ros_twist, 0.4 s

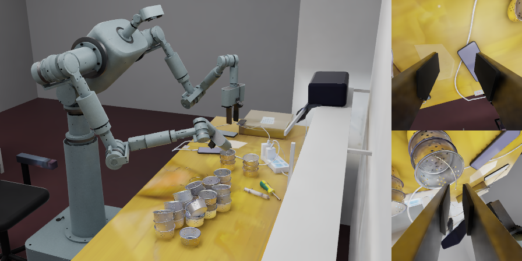R 483 154 129, 14 80 -59, -80 44 41, 16. L 455 373 172, 0 -1 -100, -34 -94 1, 50. Camera 1002 -1675 887, -32 88 -34, 94 34 0

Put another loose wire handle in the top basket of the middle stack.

right_twist: {linear: {x: -0.005, y: -0.035, z: 0.031}, angular: {x: 0.00, y: 0.00, z: 0.00}}
right_gripper: {position: 0.017}
left_twist: {linear: {x: 0.000, y: 0.000, z: 0.000}, angular: {x: 0.00, y: 0.00, z: 0.00}}
left_gripper: {position: 0.050}
